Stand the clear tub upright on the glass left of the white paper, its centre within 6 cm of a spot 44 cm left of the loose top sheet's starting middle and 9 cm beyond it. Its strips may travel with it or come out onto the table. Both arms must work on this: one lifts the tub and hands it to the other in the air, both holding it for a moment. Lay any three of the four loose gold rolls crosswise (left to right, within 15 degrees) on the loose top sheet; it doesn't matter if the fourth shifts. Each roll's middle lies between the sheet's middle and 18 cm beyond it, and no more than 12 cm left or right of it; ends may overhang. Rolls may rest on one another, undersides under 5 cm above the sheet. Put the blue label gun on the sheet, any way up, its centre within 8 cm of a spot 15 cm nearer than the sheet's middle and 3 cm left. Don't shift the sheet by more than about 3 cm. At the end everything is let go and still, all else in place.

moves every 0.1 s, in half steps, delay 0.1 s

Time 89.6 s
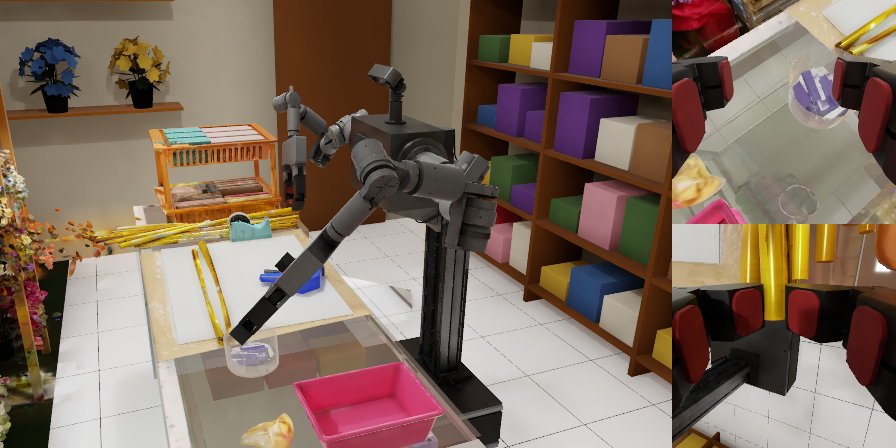C520 R460694819501591458463539584003e495641896 L455665550439576522534500594106e578598562 E500550

R500500500500500500506
hold
R500498500500500500506
R500492500
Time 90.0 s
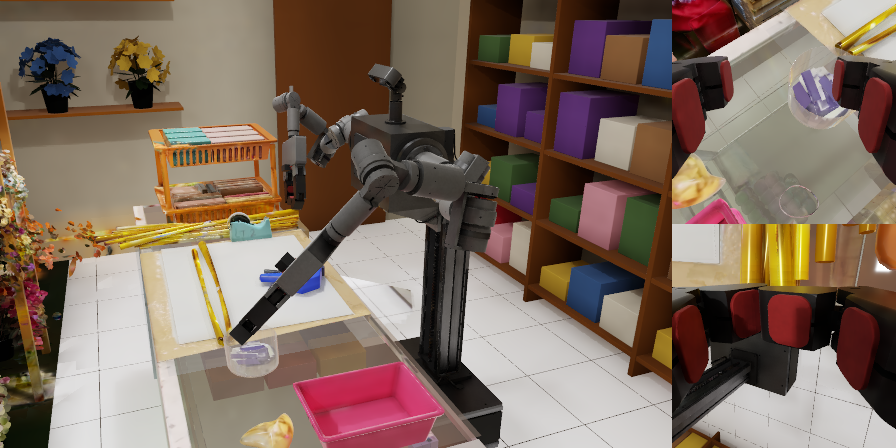C520 R460693819501591459463539584000e495640897 L455665550439576522534500594106e578598562 E500550

R500488500
R500500500
R500500500
hold
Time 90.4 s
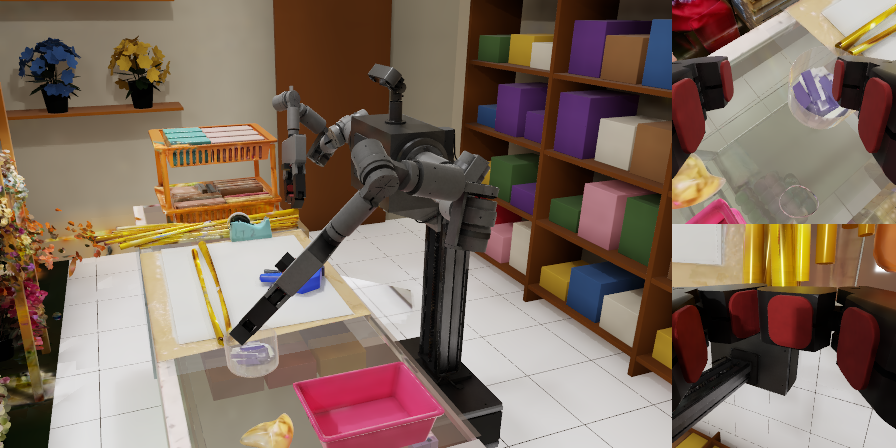C520 R460692819501591458463539584000e495639897 L455665550439576522534500594106e578598562 E500550

hold
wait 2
R500500500500500500540
R500500500500500500540
R500498500500500500540
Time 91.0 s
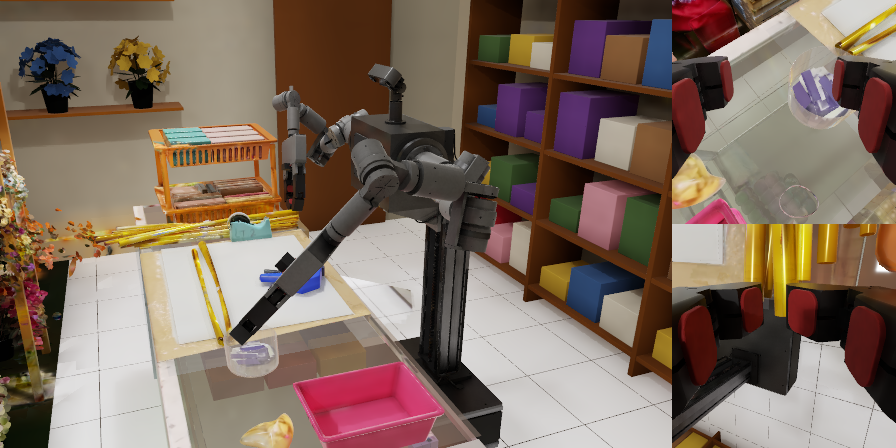C520 R460692819502591458463539584028e495639897 L455665550439576522534500594106e578598562 E500550

R500498500500500500540
R500500500500500500540
R500500500500500500531
R500500500500500500518
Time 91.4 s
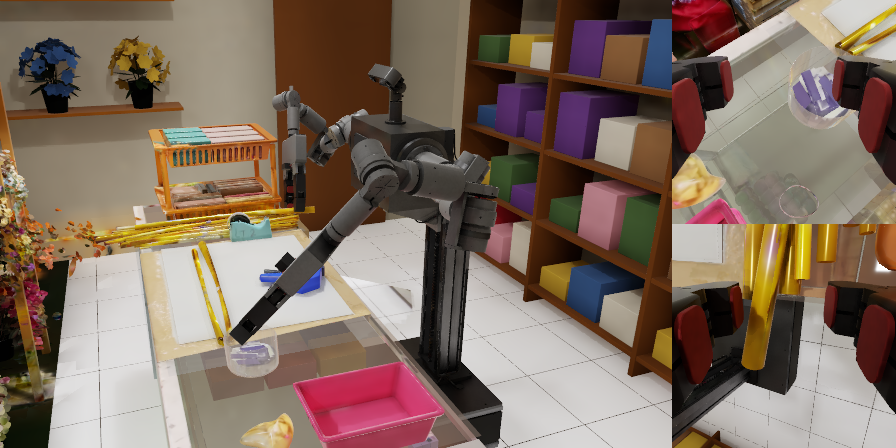C520 R461692819502591458463539584094e495639897 L455665550439576522534500594106e578598562 E500550

R500500500500500500507
hold
hold
hold
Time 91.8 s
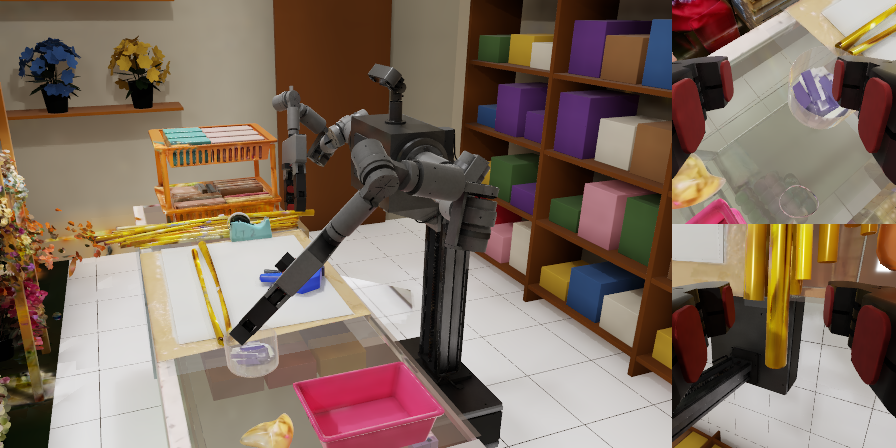C520 R461692819502591458463539584103e495640897 L455665550439576522534500594106e578598562 E500550

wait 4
R518502504498502499500e512516496
R556510510491506495500e540556485
R585518512489508490500e558580474
R578518509493508489500e548562475
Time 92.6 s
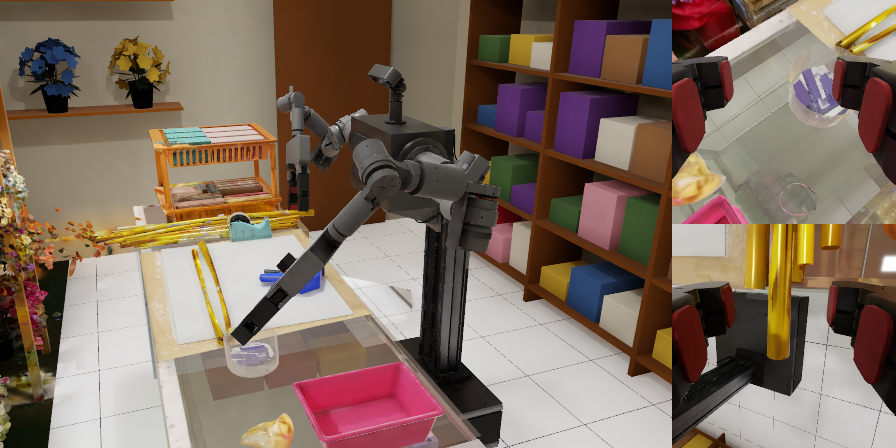C520 R467693820502589455466543584106e499646895 L455665550439576521533500594106e578598562 E500550

R531506503497504497500e522528487
R506502500
hold
hold
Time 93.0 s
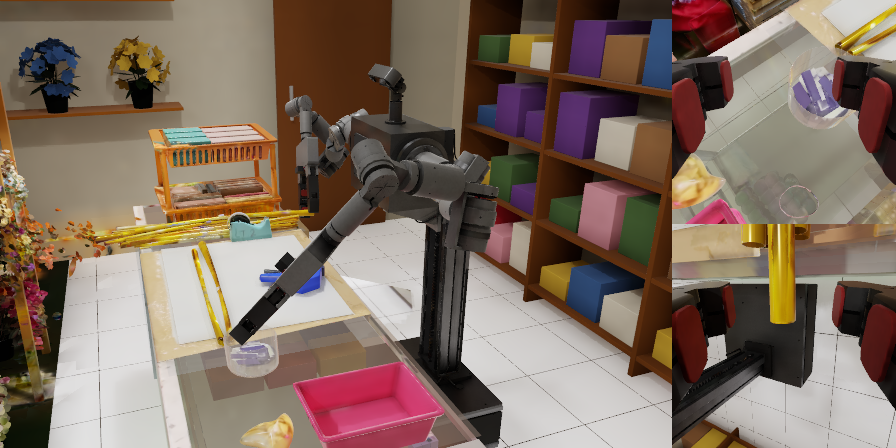C520 R474695821504588453470546584106e505653892 L455665550439576522534500594106e578598562 E500550

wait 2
R503500499500500500495
R505500498500500500495
R505500498500500500492
R504500499500500500492e526486511
R502500501500500500492e524486511
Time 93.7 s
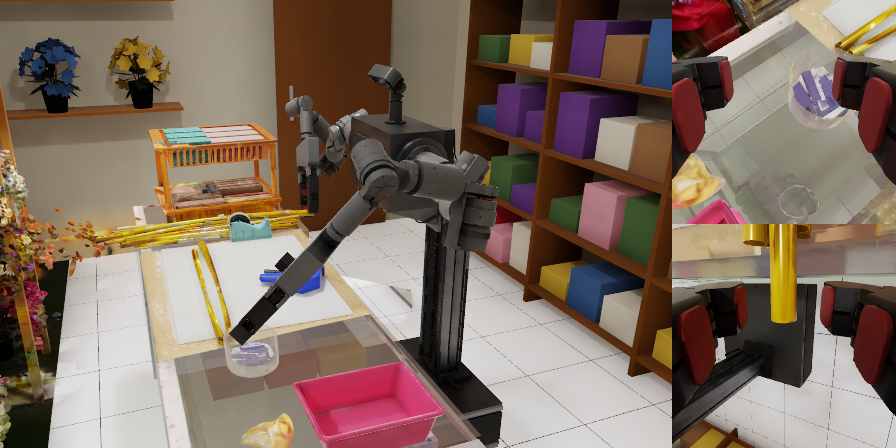C520 R475695821504588453470546584086e505653892 L455665550439576522534500594106e578598562 E500550

R502500501500500500492
R503500499500500500492
R501500498500500500492
R500500500500500500492
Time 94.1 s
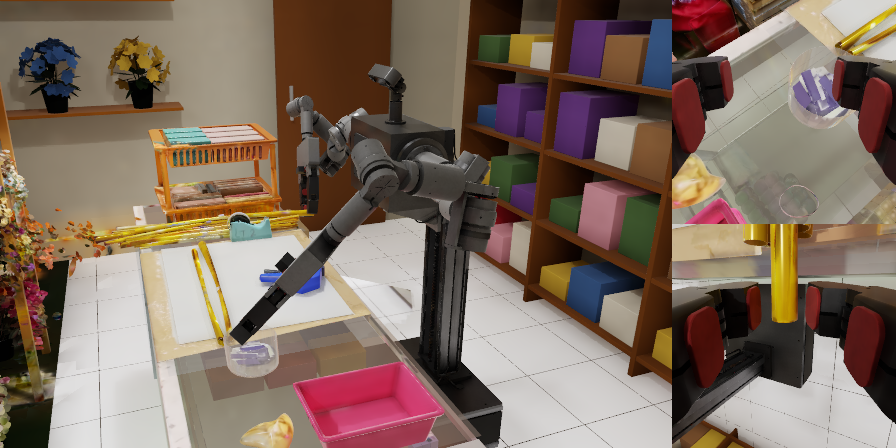C520 R475695821504588453470546584070e507651893 L455665550439576522534500594106e578598562 E500550

R500498500500500500492
R500498500500500500492
R500500500498500499492
R500500500500500500492
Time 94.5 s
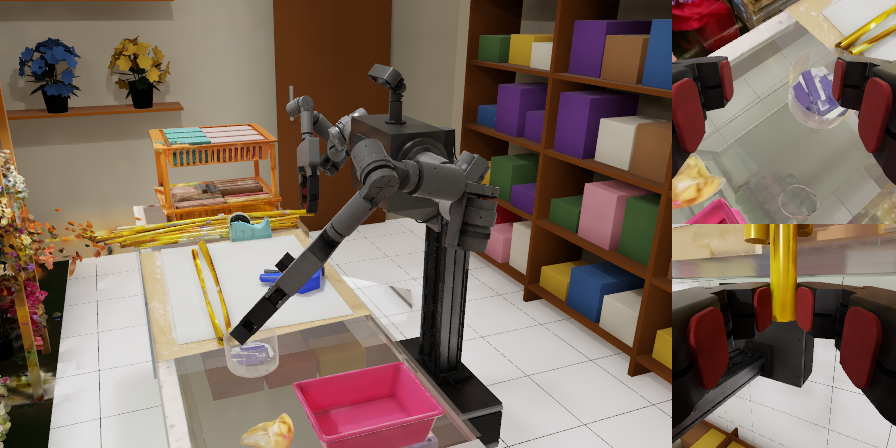C520 R475695821504588453470546583039e507651894 L455665550439576522534500594106e578598562 E500550

R500500500500500500492
R500500500500500500494
R500500500500500500492
R500498500500500500495
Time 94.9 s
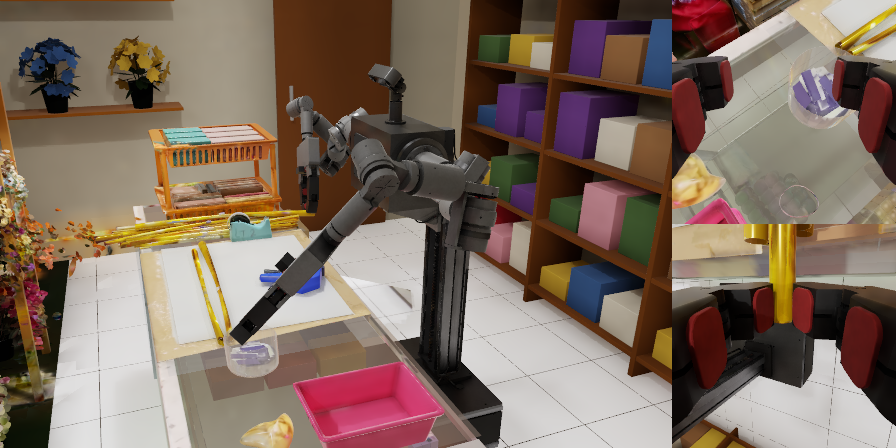C520 R475695821504588453470546583014e508651894 L455665550439576522534500594106e578598562 E500550

R500500500500500500495
R500494500500500500496
R500486500
R497476497
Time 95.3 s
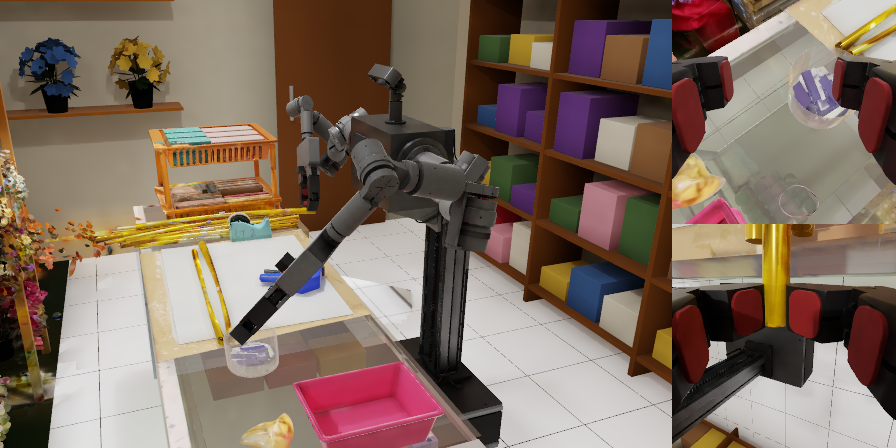C520 R475695821504588453470546583003e507650894 L455665550439576522534500594106e578598562 E500550

R495466496500500500506e491462518
R493446491e479444522
R488432485
R488440485
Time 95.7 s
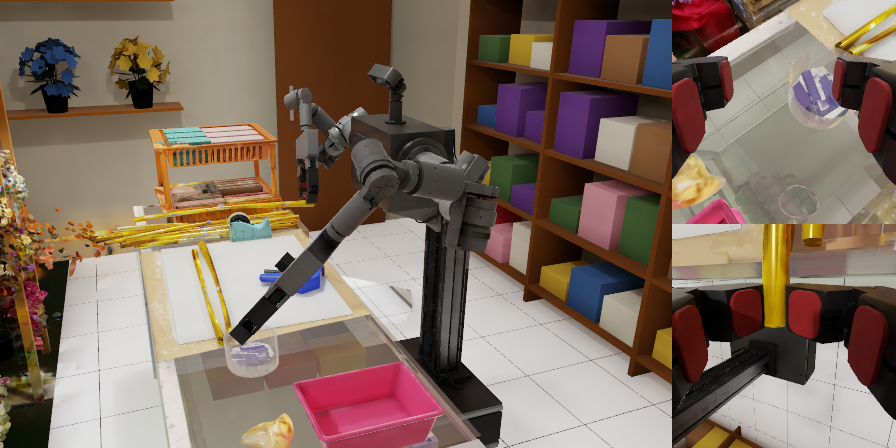C520 R474686819504588453470546584003e503642897 L455665550439576522534500594106e578598562 E500550

R490452486
R490456481506500502500
R489458479509498503500
R485460476514496507500
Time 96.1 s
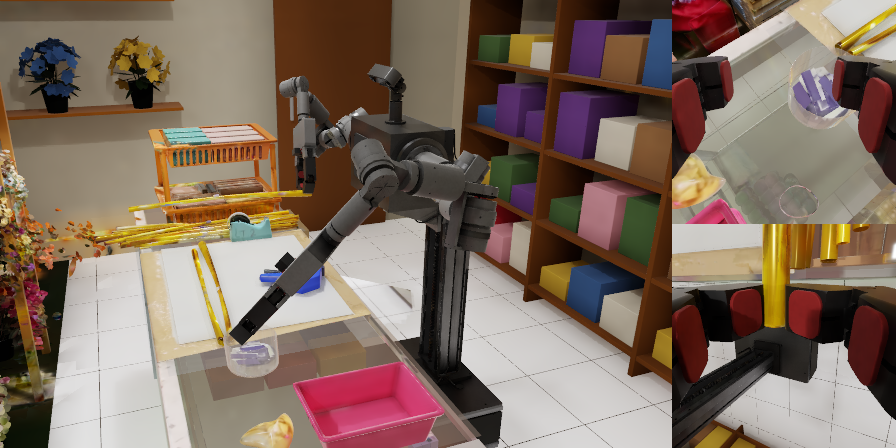C520 R472675816503589455470544585003e493629899 L455665550439576522534500594106e578598562 E500550

R485462476520496509500
R484464475523498508500
R482464472523498508500
R481466470524496511500
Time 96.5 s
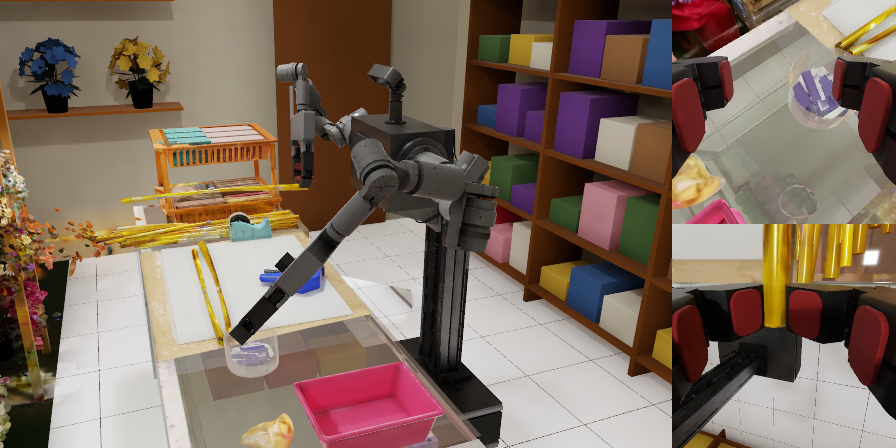C520 R468667810499595468466529589003e480607895 L455665550439576522534500594106e578598562 E500550

R481468470524496511500
R481470470523498508500e446396421
R481472470523496508500e448404409
R484472469523492508500
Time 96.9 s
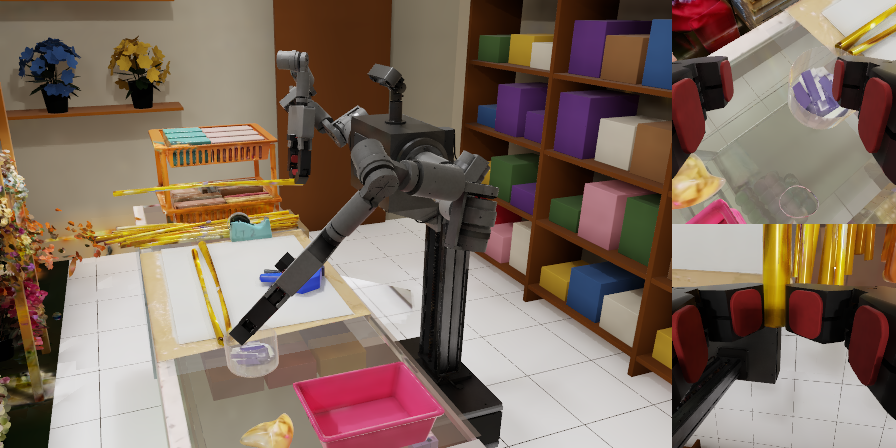C520 R464660804493598484463512592003e470583882 L455665550439576522534500594106e578598562 E500550

R480472467520490509500
R479472469512478507500
R479472469507466505500
R479474469507462505500
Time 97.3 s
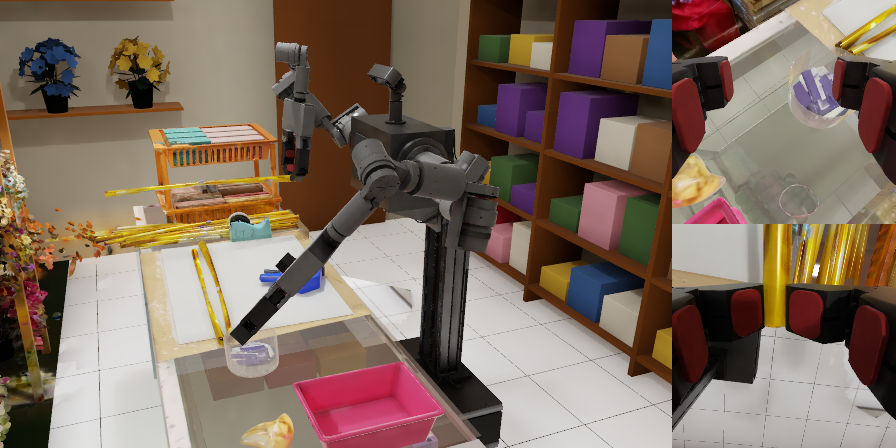C520 R460654796488599494451499587003e465569866 L455665550439576521534500594106e578598562 E500550

R479472469507464505500
R477472468507464505500
R477472468506464506500
R479472469504464506500
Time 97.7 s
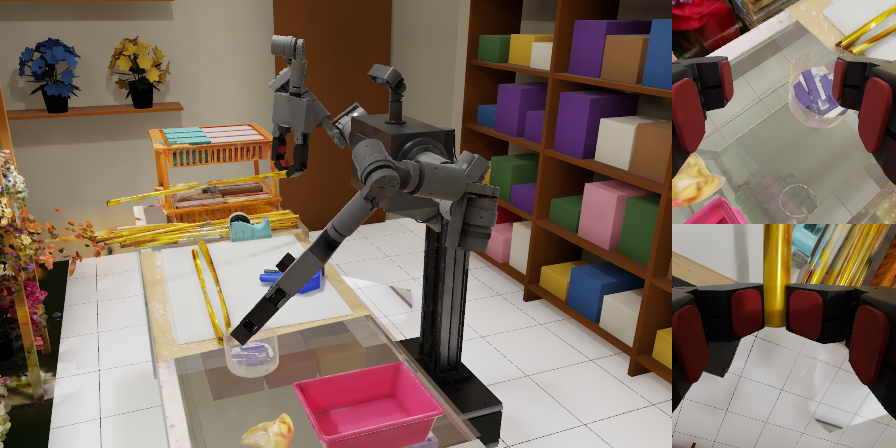C520 R455648789486599495429494570003e463565858 L455665550439576521534500594106e578598562 E500550

R479472469505462504500
R477472470507464505500
R477474470507464505500
R487486483503480503500
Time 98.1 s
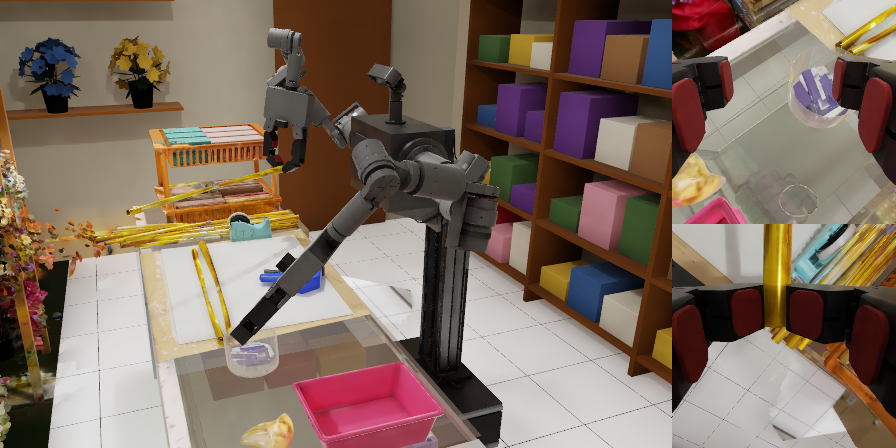C520 R450642783484599495413488548003e462562851 L455665550439576521534500594106e578598562 E500550

R498496495
hold
hold
hold
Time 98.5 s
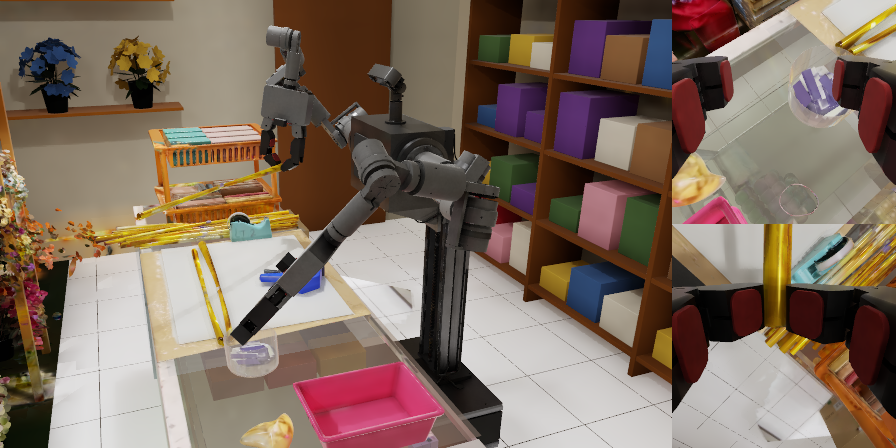C520 R449641781483598495410487543003e462561848 L455665550439576521533500594106e578598562 E500550

R499502497500498500500e499500497
R497508486501494498500e498500495
R492516474499490496500e497498490
R488526462498484495500e495500490
R484534451498480495500e495500485
R477542445498478495500e492498480
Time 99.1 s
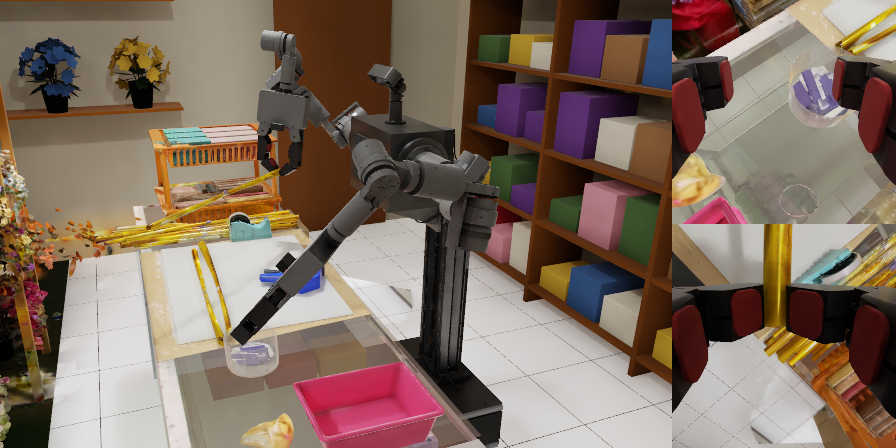C520 R447645775487599493406490534003e461561846 L455665550439576521534500594106e578598562 E500550

R469550440498476495500e491500478
R459554438495474496500e492500476
R452560440494474498500e491502478
R444564443496474501500e488504474
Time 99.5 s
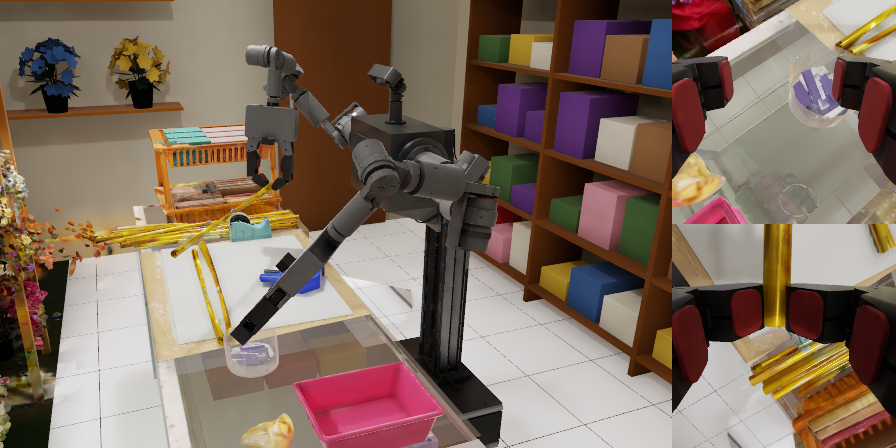C520 R440656762491599488402493516003e459561842 L455665550439576521534500594106e578598562 E500550

R436566449495474502500e488506474
R428568457495474507500e487506476
R421570467497476509500e487506476
R418566474497476509500e488506474
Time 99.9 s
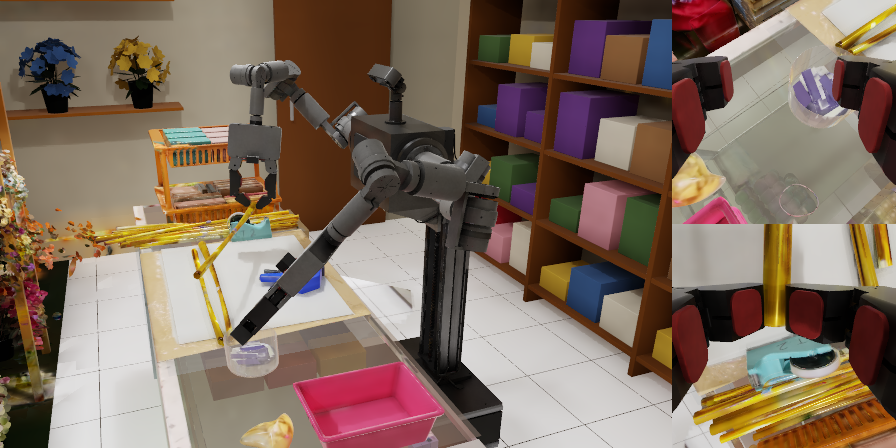C520 R425670752491598483401490497003e457562836 L455665550439576521534500594106e578598562 E500550

R418564485498478510500e489508477
R419558494500480513500e489508479
R425552502502482511500e490508481
R433546508502486511500e492508482
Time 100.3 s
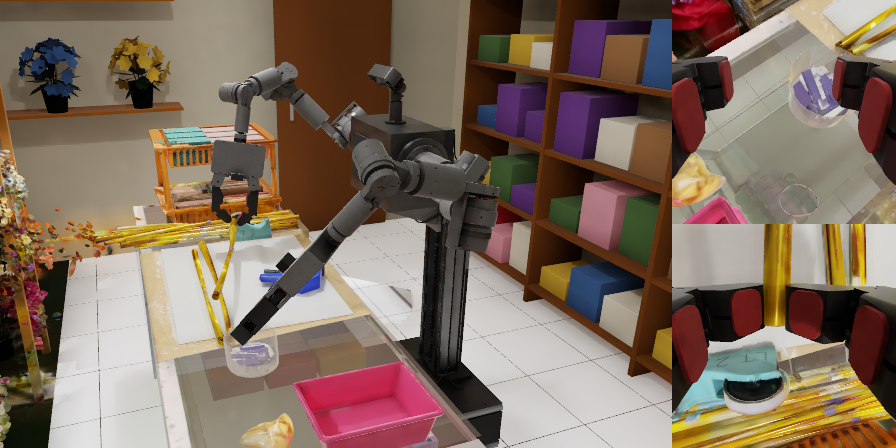C520 R408683750486597480404482481003e454564832 L455665550439576521534500594106e578598562 E500550

R447536506501488509500e493506489
R459524506502492507500e495504490
R478514507502496505500e498502495
R492506504e499500497
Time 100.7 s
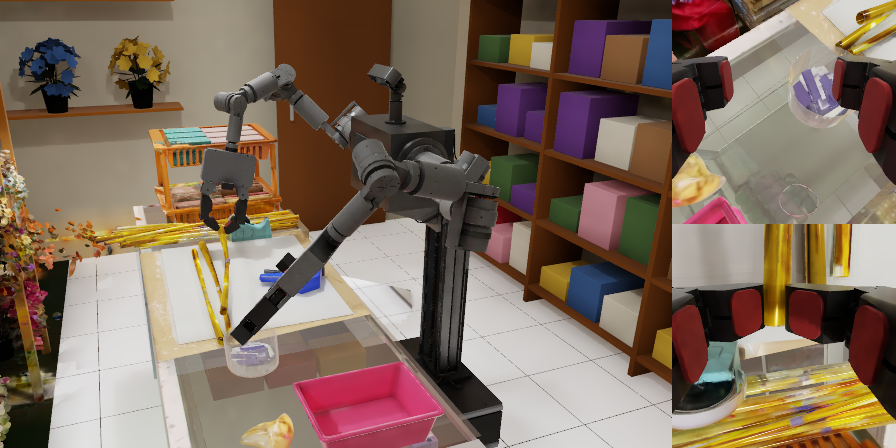C520 R397690751481596480407476474003e453565829 L455665550439576521534500594106e578598562 E500550

hold
hold
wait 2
R498520499504494499500e493508485
R498556499513482500500e484522456
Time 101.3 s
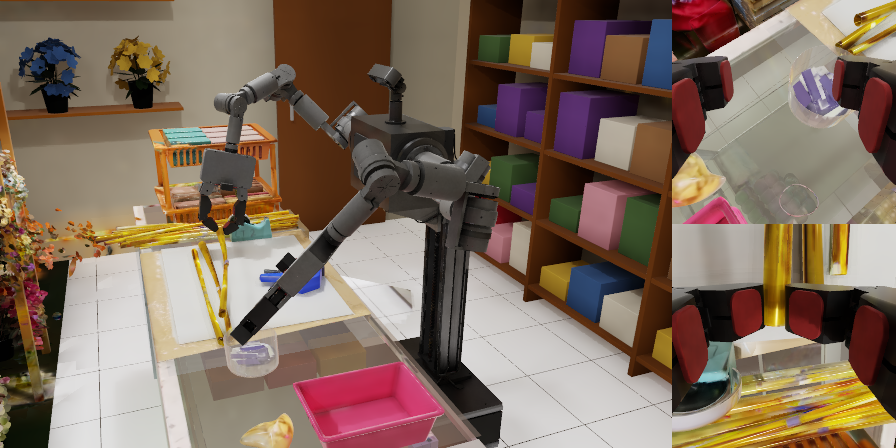C520 R397691751481596481407476472003e453565828 L455665550439576521534500594106e578598562 E500550

R500564500515482501500e484524451
R501532498506492500500e492514476
R501508498
hold
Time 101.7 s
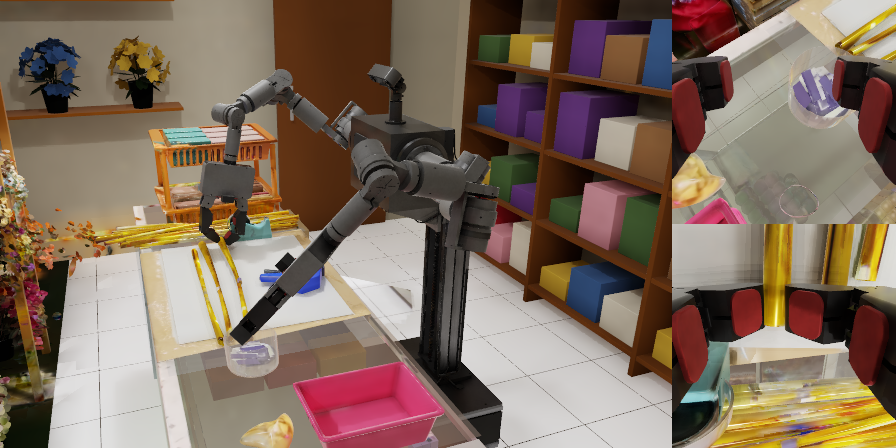C520 R397700752482597486410478462003e450569822 L455665550439576521534500594106e578598562 E500550

hold
hold
R500496500500500500540
R500494500500500500540
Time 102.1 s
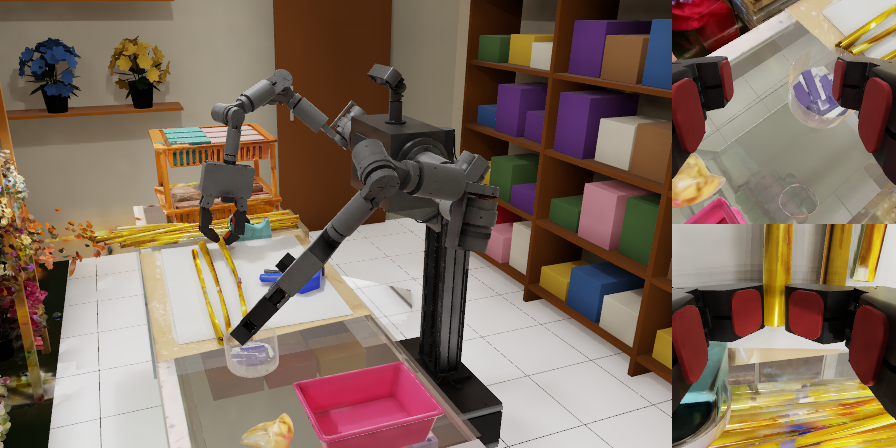C520 R397700751482597486410478462018e450568822 L455665550439576521534500594106e578598562 E500550

R502488501500500500540
R502484501500500500540
R503474499500500500540
R505466498500500500525
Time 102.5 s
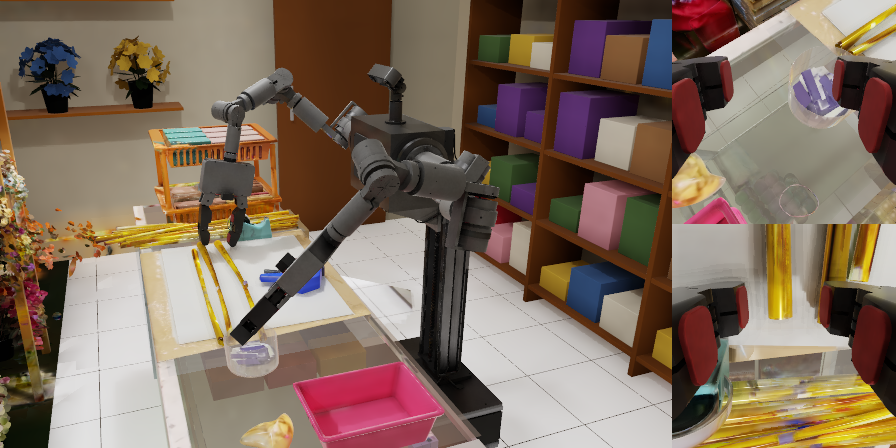C520 R397697751482597486410478462092e451567822 L455665550439576521534500594106e578598562 E500550

R510448497500500500508
R514432497
R525416494
R534406493
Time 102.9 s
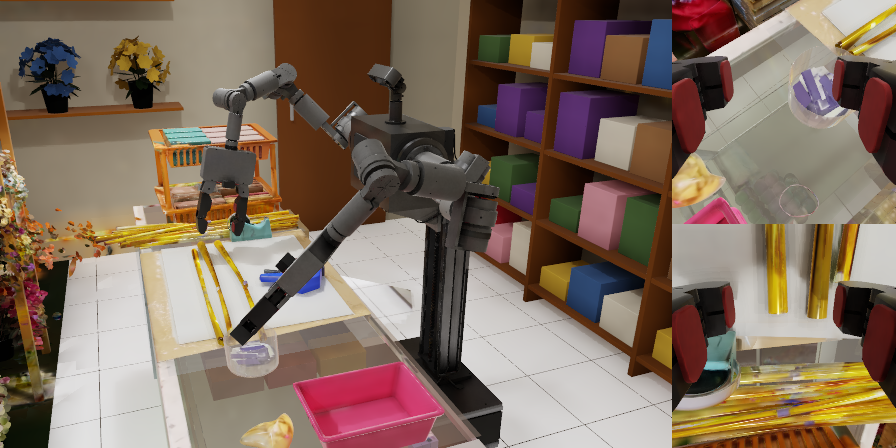C520 R400685751482597486410478462106e455562823 L455665550439576521534500594106e578598562 E500550

R540404495
R544404497
R525444496
R507486498
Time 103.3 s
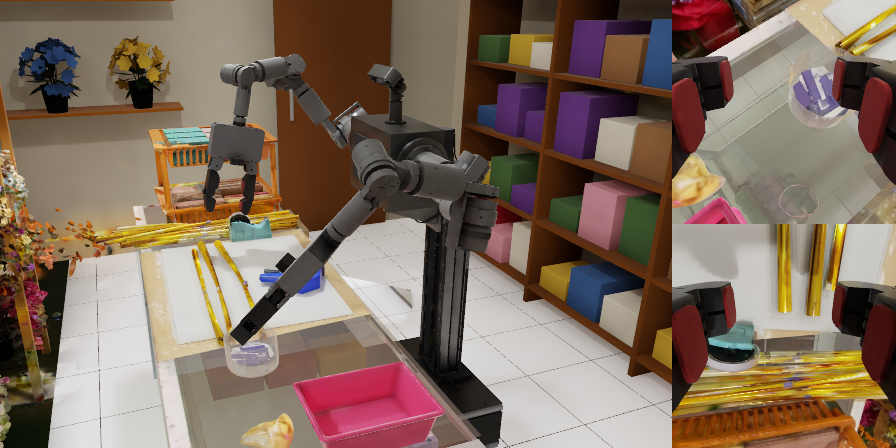C520 R407666749482597485410478462106e462555824 L455665550439576521534500594106e578598562 E500550

hold
hold
hold
hold
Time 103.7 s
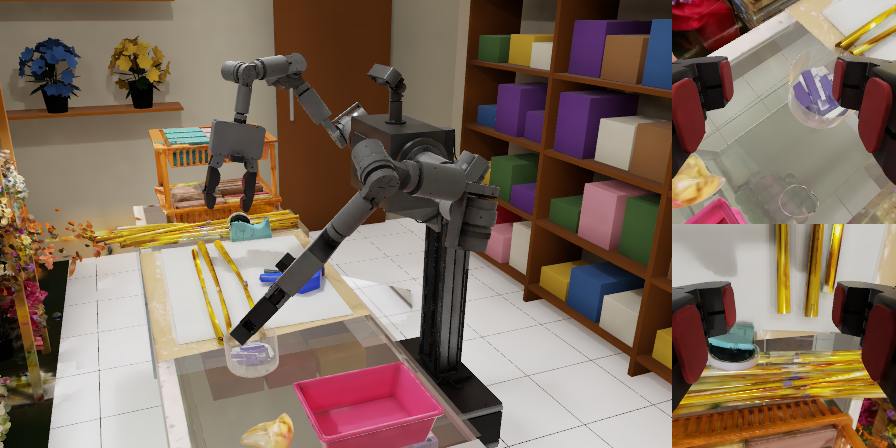C520 R408665749482597485410477462106e463554824 L455665550439576521534500594106e578598562 E500550

hold
hold
hold
hold
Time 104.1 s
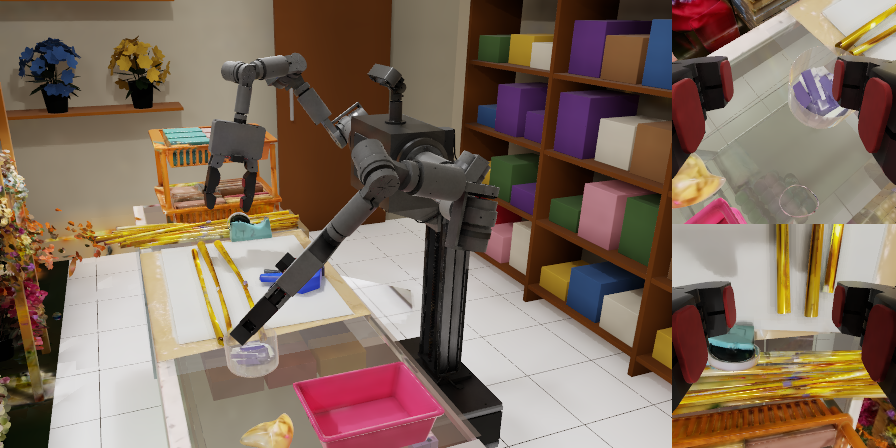C520 R408665749482597485410477462106e463554824 L455665550439576521534500594106e578598562 E500550

hold
hold
hold
hold
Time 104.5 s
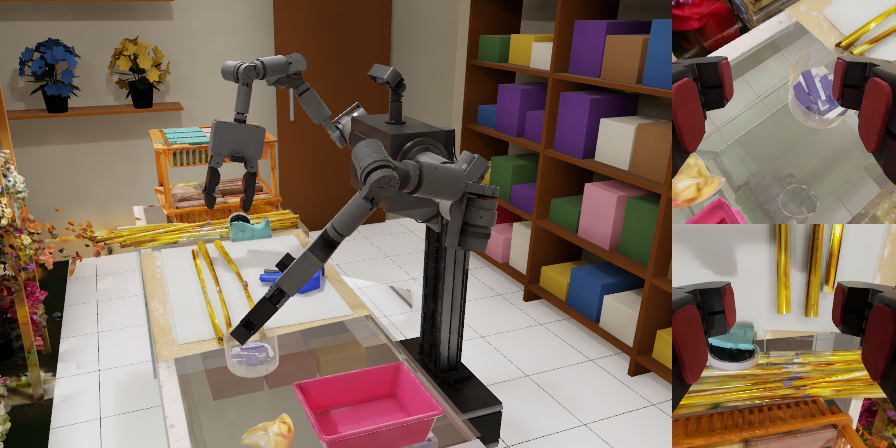C520 R408665749482597485410477462106e463554824 L455665550439576521534500594106e578598562 E500550

done
